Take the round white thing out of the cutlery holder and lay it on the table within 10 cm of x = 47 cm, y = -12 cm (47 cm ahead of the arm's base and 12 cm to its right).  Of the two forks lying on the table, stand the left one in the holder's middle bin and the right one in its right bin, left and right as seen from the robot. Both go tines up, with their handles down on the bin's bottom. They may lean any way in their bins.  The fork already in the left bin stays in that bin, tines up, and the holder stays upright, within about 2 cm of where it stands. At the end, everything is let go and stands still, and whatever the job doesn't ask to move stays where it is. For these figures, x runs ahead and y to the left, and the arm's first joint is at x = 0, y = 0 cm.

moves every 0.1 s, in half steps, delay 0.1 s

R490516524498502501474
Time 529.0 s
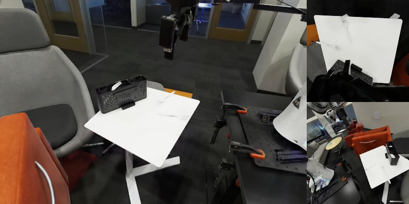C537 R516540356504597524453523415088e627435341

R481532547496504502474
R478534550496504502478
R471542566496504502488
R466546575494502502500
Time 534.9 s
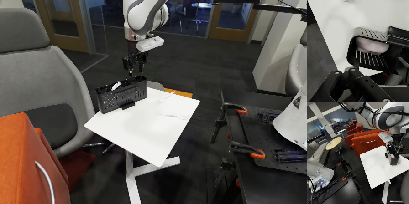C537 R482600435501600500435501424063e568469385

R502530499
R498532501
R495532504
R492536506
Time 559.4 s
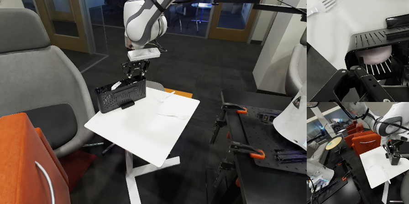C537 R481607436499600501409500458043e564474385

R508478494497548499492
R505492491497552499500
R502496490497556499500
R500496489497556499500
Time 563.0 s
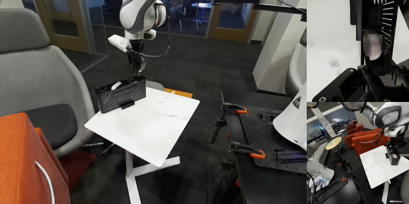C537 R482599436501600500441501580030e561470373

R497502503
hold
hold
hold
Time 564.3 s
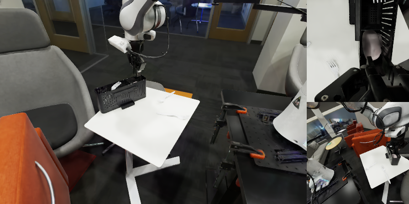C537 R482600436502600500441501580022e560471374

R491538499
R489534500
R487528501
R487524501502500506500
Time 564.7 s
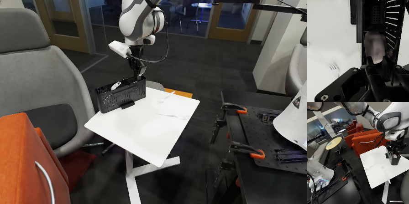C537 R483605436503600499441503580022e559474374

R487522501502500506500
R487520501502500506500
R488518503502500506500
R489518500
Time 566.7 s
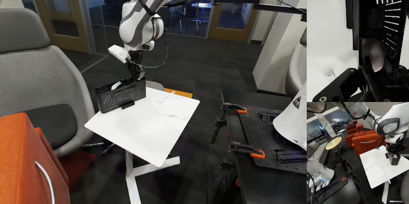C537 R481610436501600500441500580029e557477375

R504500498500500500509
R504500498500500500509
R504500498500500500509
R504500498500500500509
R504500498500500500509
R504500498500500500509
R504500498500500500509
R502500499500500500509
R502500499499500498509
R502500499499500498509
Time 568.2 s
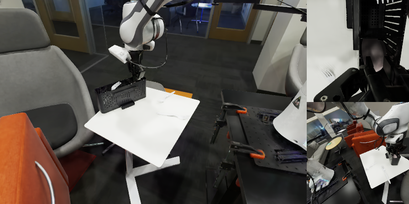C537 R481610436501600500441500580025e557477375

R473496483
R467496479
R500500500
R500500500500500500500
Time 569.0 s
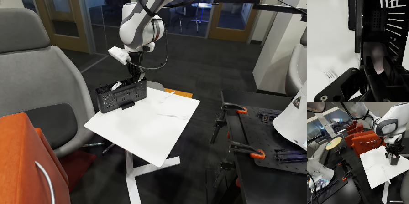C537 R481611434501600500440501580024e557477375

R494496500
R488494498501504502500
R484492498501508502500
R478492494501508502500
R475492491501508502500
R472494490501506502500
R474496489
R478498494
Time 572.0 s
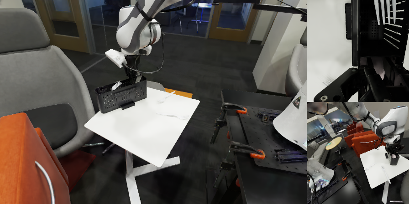C537 R477614432500600500442500582025e555480374

R503510501
R504510500
R505510502
R505510502
R505510502
R505510502
R507510501
R507510501
R507510501
R507510501
R508506503499500498513
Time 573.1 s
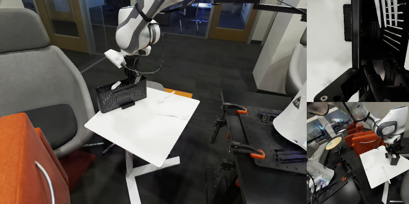C537 R476614432499600500443499582025e555480374

R509504505499500498513
R509502505499500498510
R509502505499500498509
R509502505
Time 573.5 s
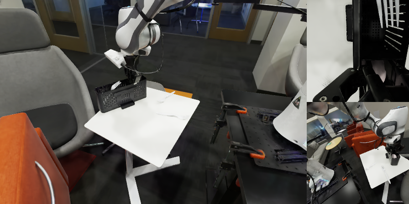C537 R476614432499600500443500582028e555480374

R509502505
R509502505
R509502505
R509502505
R509502505
R509502505
R509502505
R509502505
R509504505
R509506505
R509508505
R509510505
R509512505
R509512505
R509512505
R509512505
R509512505
R509512505
R509512505
R509512505
R509512505
R509512505
R509512505
R509512505
R509512505
R509512505
R509512505
R509512505499500498486
R509512505499500498486
R509512505499500498486
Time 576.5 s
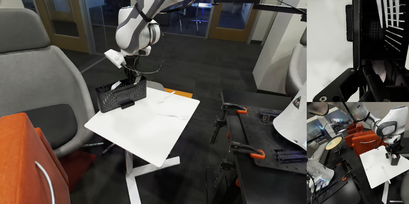C537 R476614432499600500443499582026e555480374

R510512502499500498491
R510510502499500498492
R510510502499500498492
R500500500500500500492
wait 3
R500496500
R500490500
R500484500
R500476500
R500476500
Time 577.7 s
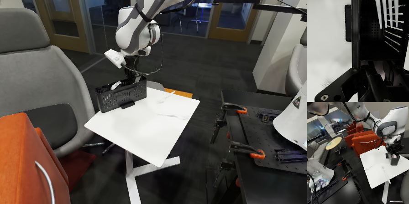C537 R476614433499600500443499582022e555481374

R502478499
R504478498
R506480498
R508482499
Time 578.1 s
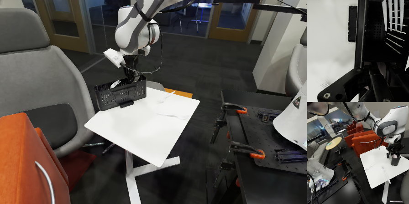C537 R475614433499600500443499582014e555481374

R506480500
R506480500
R506480500
R506480500
R507482497
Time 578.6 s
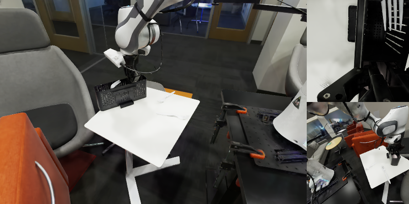C537 R475613433499600501443499582014e555480374

R509488496
R508494494
R507500495
R506502498
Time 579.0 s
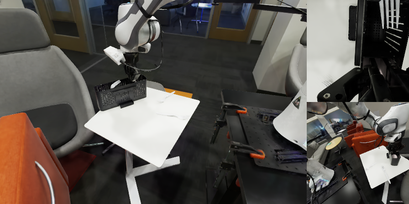C537 R476611433499600500443499582014e556479374

hold
hold
hold
hold
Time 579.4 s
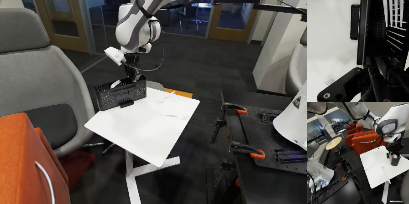C537 R477612432499600500443500582014e556478374

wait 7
R498482501
R498464501
R508444510500494500540
R521432515499490498540
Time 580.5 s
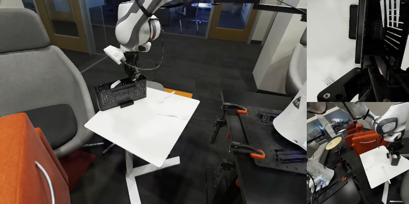C537 R476609433499600501442499582016e556477374

R537436521497484497540
R548444526497480497536
R539466516495484498526
R529484507495490498517
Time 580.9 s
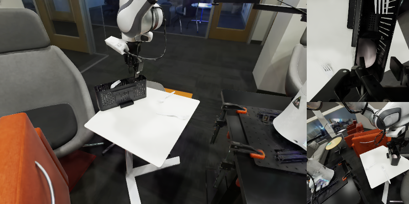C537 R479600437500600502438498578051e559472374

R518496497495494498507
R510502492497494499500
R505504491
R503502492
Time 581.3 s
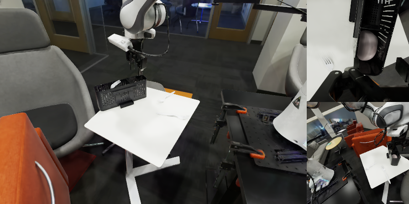C537 R482599438500600501436499577063e561470374

R501500493
R500498494
hold
hold
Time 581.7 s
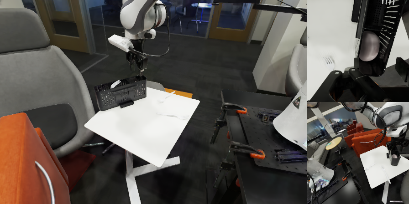C537 R482599437501600501434500575063e561470374

hold
hold
hold
hold
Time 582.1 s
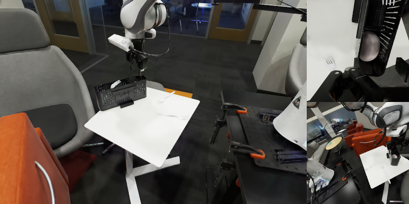C537 R482598437500600500434500575063e562470374

hold
hold
R498502501500484500500
R499504503500470500500
R499504503500458500500
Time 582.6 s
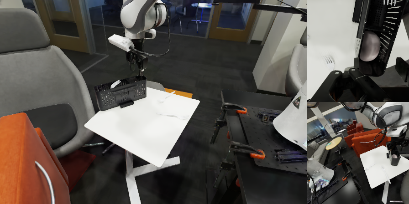C537 R482599437500600500431500573063e562470375

R497502503500452500500
R495502504500448500500
R495500504501446502500
R493502505501446502500
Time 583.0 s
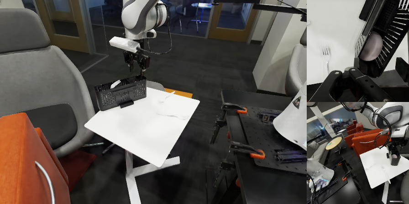C537 R482599437501600500416501554063e563470377

R494502507501446502500
R494504507501448502500
R492504508501448502500
R492504508502448504500
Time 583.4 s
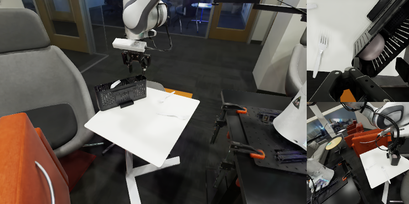C537 R483599436502600499404502529063e564469379

R490504508502446504500
R490504508502446504500
R490506508502446504500
R490506508503448503500
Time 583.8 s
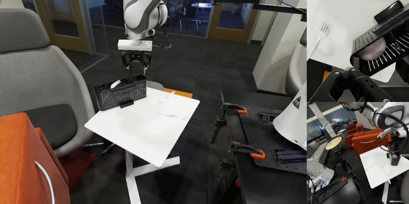C537 R483599436502600499400502502063e565469381

R491506510503448503500
R491508510503448503500
R491508510502446504500
R489508511502446504500
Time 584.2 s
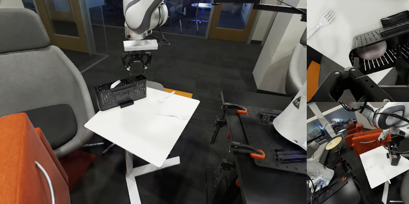C537 R483600436502600499403502474063e566469383

R489508511502448504500
R489508511502448504500
R489510511502448504500
R489510511502462504500
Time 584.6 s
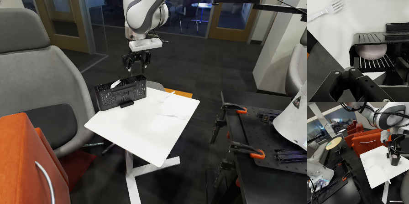C537 R483600436502600499414501449063e567469385

R489510511502478504500
R489510511503492503500
R489510509
R489510509
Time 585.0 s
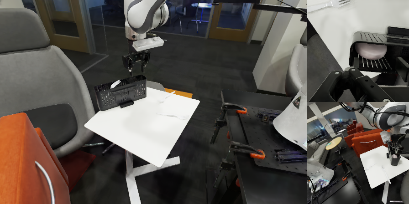C537 R483599436501600499421500439063e568469386

R489510509
R490510508
R492512508
R496512506
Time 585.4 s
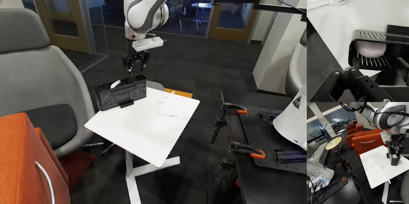C537 R482599437500600500421500439063e568470386

R496510506
R498504505
R498500505
R498498505
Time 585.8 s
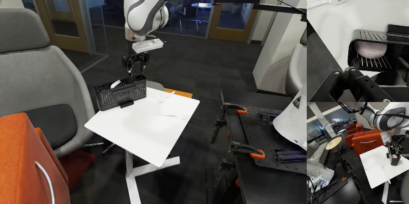C537 R482601437500600500421500439063e568470386

hold
hold
hold
hold
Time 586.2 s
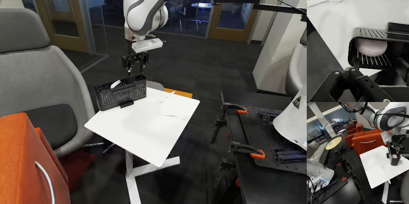C537 R481601438500600501421500439063e567471386

hold
R501508497
R502514499
R502518499
R500520500
R498524501
R496528502
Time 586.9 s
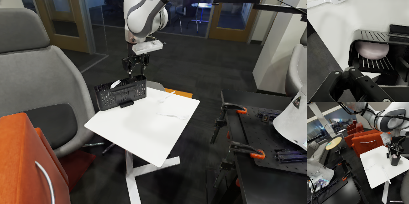C537 R482603437501600500421501439063e567472386

R494534502
R494536502
R494538502
R494538502
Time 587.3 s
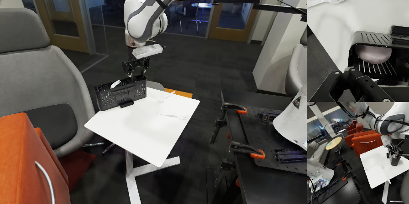C537 R482608437501600500421501439063e565474387

R494526502
R493524505
R494520507
R494516507
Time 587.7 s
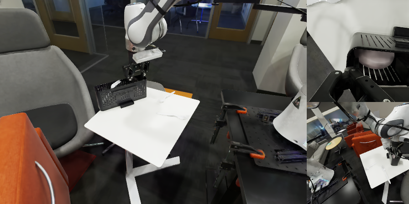C537 R482612437501600500421501439063e564477388

R493516505
R495516504
R495514504
R495512504
